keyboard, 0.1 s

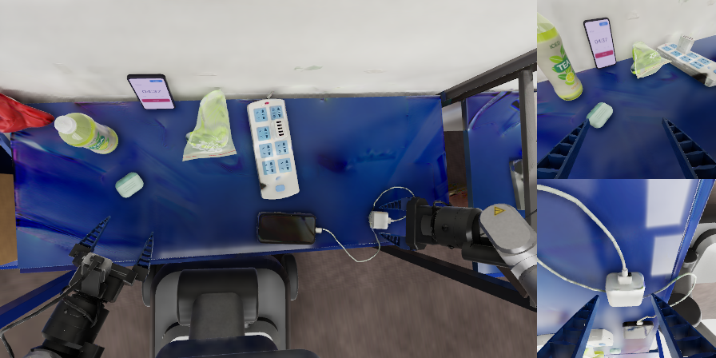R 395 834 -78, -45 89 2, -5 0 -100, 63. L -210 753 -84, 34 42 84, 93 0 -37, 90. Camera 870, 12 99 3, 99 -12 0

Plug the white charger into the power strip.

R> d1 f2 x1
